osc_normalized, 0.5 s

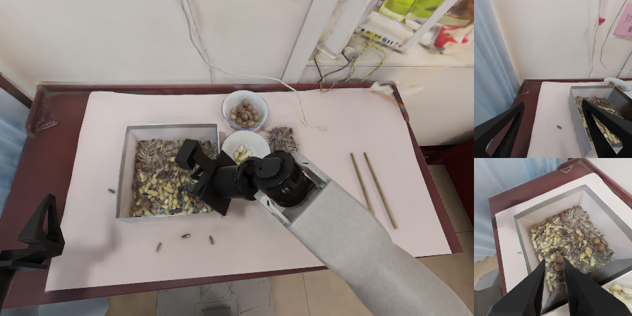R 426 44 153, 20 69 -70, 92 -38 -12, 28. L 378 296 244, 99 1 -14, 1 -100 0, 89. Camera 298 3 603, 38 -11 -92, -6 -99 10

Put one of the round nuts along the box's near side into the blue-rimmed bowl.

[-0.061, 0.444, -0.224, -0.140, 0.065, 0.411, 0.39, -0.002, 0.010, -0.002, -0.005, 0.000, 0.002, -0.98]
